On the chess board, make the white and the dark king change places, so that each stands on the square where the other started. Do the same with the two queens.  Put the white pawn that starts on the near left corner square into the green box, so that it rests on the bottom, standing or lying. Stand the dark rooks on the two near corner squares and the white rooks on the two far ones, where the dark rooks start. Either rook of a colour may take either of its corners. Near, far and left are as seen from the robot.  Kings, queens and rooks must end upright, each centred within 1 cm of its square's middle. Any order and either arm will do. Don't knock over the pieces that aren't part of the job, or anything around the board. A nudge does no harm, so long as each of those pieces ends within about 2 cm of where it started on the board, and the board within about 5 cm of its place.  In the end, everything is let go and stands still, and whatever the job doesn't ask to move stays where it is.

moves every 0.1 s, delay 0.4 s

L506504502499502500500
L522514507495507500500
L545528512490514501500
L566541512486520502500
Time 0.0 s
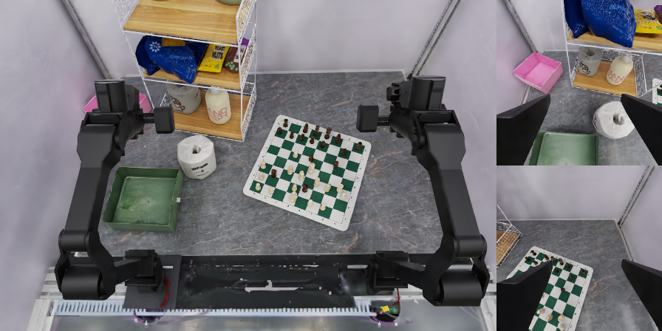C560 R580662388502563578600498499087 L427665390499565576600500501087

L583552505483524504500
L593560493481527506500
L597564479480528508500
L593564467482528509500
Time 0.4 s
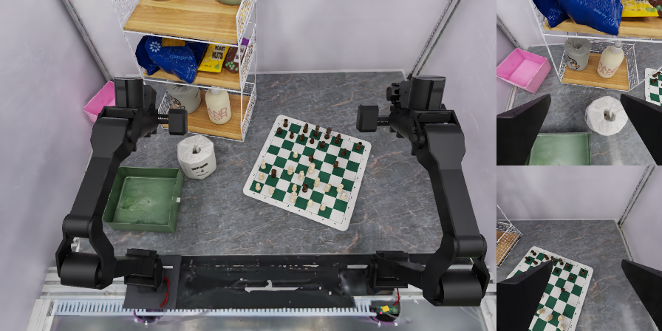C560 R580662388502563578600498499087 L439673393507572569599501489086

L582561457484526510500
L565554455487523510500
L548541461491517508500
L527525475494510505500
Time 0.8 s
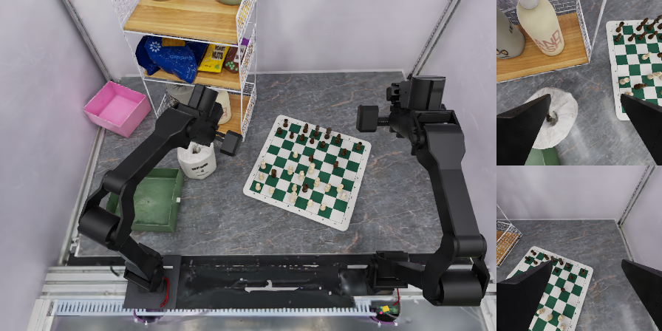C560 R580662388502563578600498499087 L480701386522590538586501449086

L511509490498504502500
L502501499
hold
hold
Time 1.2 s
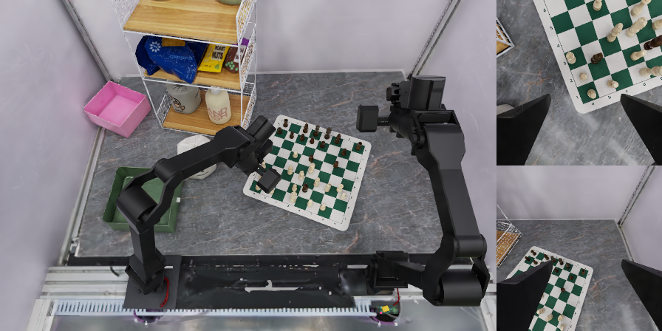C560 R580662388502563578600498499087 L500718370519596519570501429086

hold
L500505499500500500460
L500511498500501500460
L500515497500501500460
L499516497500501500476
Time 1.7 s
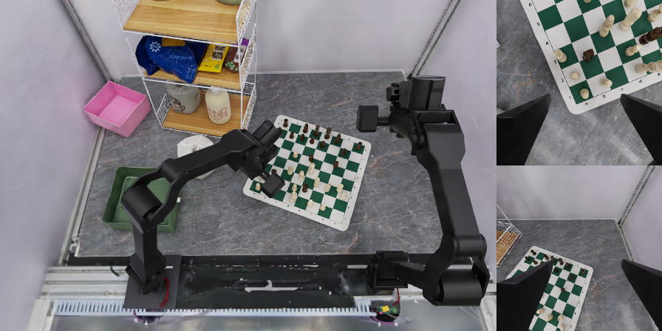C560 R580662388502563578600498499087 L501719370518597519570501429086

L499511498
L500509499
L501511500
L500516501
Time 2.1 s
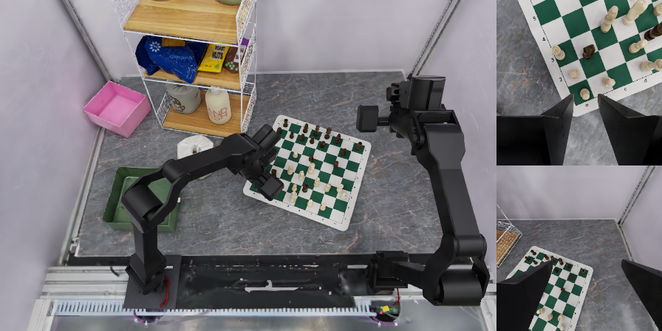C560 R580662388502563578600498499087 L500723369519596519570501428029

L500512500
L500508500
L500506501
L500506500500500500489
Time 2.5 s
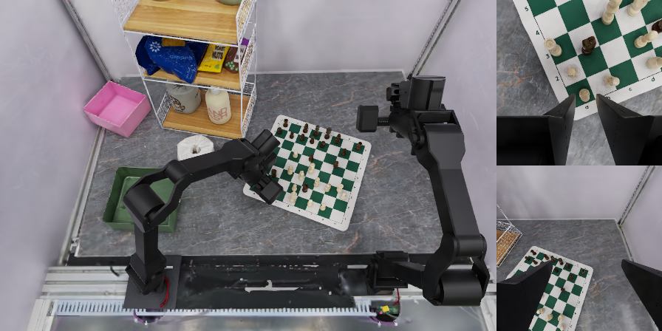C560 R580662388502563578600498499087 L500728369519596519570501428025

L500504500500500500489
L500502500500500500488
L500501500500500500495
hold
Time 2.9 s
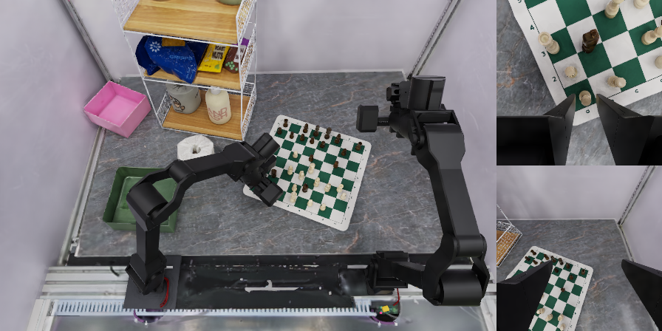C560 R580662388502563578600498499087 L500731369519596519570501428019

hold
hold
hold
L500496500
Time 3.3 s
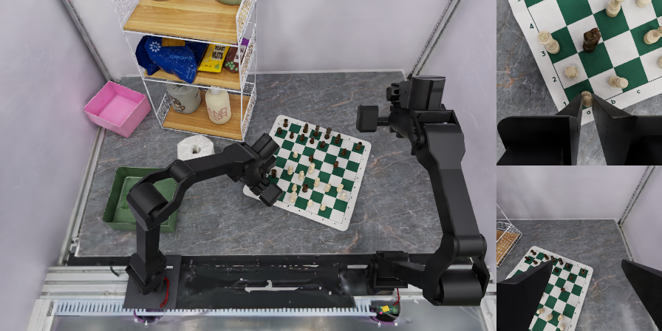C560 R580662388502563578600498499087 L500731369519596519570501428009

L500492500
L500488500
L500486500
L500484500
L500484500
L499484500
L500484500
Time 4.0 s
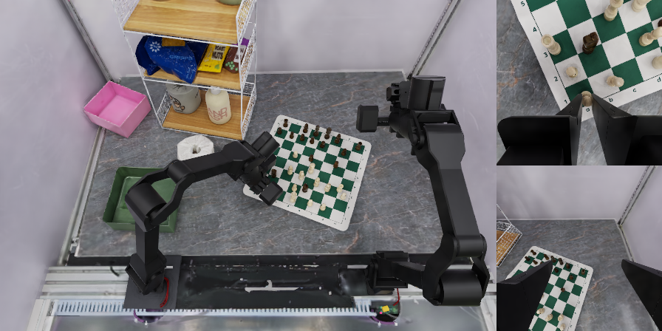C560 R580662388502563578600498499087 L500728369519596519570501428009

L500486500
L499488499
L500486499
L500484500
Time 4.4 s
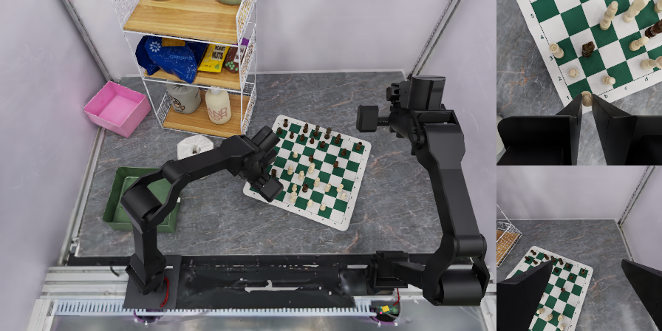C560 R580662388502563578600498499087 L500722369519596519570501428009

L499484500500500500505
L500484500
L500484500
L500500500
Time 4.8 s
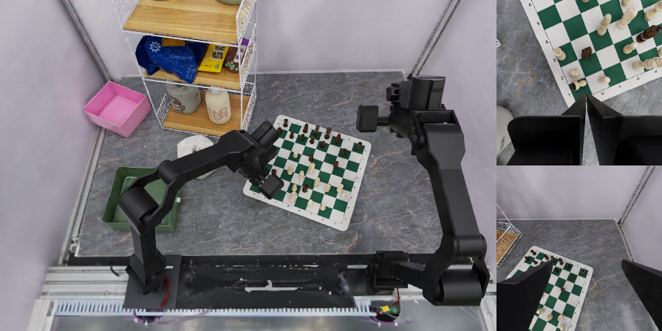C560 R580662388502563578600498499087 L500716369519596519570501428004

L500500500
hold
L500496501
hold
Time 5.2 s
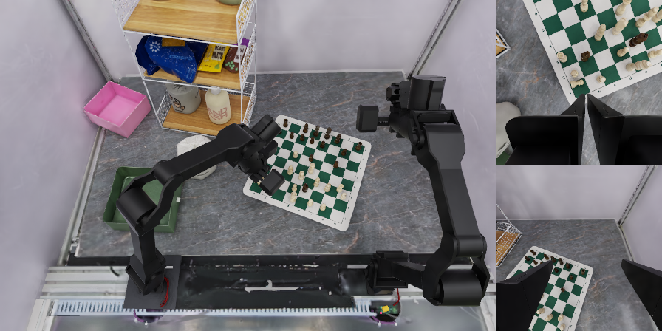C560 R580662388502563578600498499087 L500711369519596519570501428003

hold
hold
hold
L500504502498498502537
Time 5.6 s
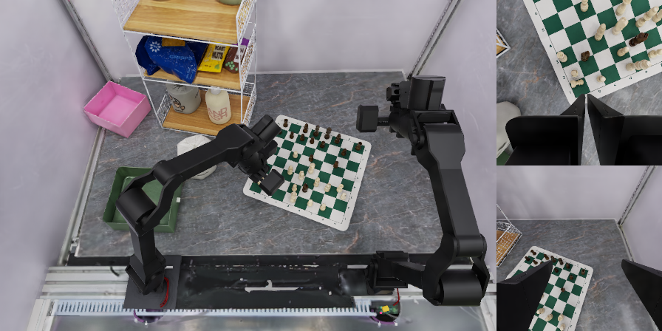C560 R580662388502563578600498499087 L500711368519596519570501428003

L501508504496496503537
L500510505496495503524
L500509504497495503500
L500508504497495503500
L501507503497496502500
